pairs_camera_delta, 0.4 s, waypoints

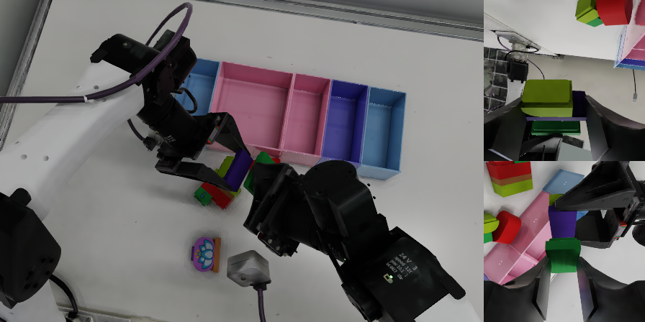R 31 27 558, -65 -18 73, -54 -57 -62, 31. L -17 12 607, 54 58 61, 44 -81 39, 63. Camera 746, 0 -25 -97

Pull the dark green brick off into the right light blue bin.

R: position x=+37 y=-5 z=+24 rotation rx=-13.8 ry=+3.6 rz=+8.0 grip=-31 | L: position x=+0 y=+0 z=+0 rotation rx=+0.0 ry=+0.1 rz=+0.0 grip=-41
